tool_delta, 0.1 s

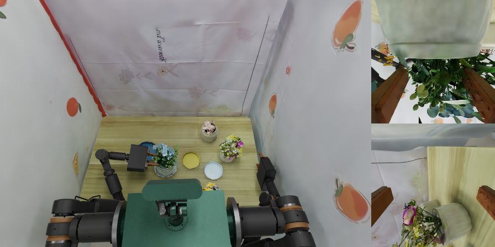R 369 1091 502, -3 39 92, -1 92 -39, 72. L -183 1094 510, 97 23 -1, 1 0 100, 46. Camera 1209, -2 83 56, 100 2 0

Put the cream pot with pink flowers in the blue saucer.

R502502499500500500500 L500500487500500501498
